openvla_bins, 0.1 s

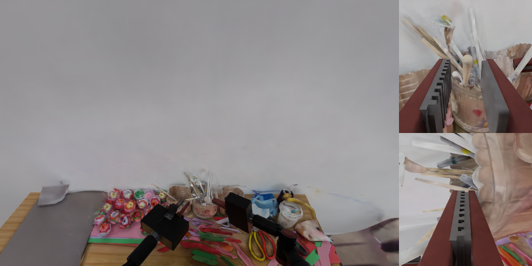R 68 289 805, -76 -16 63, 20 86 47, 0. L -60 274 740, 51 -38 77, 86 30 -42, 19. Base. Camera 829, -1 -79 -61

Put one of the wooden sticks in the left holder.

128 128 128 128 128 128 0 131 126 133 128 128 128 73 128 128 128
